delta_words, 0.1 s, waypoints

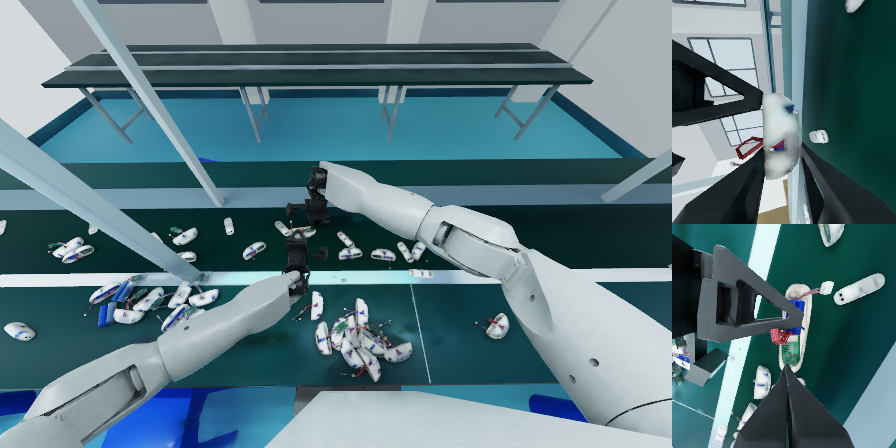R -80 641 444, -20 96 -20, -32 13 94, 0. L -139 667 423, -8 21 97, -6 98 -21, 37. Base. Head 0 54. Camera 791, 0 81 58, 100 0 0

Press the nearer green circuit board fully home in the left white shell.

R left 27 up 1 near 8 tipaway 1 ccw 5 tipright 3 L up 2 tipaway 0 close 37 B500500501 E500501
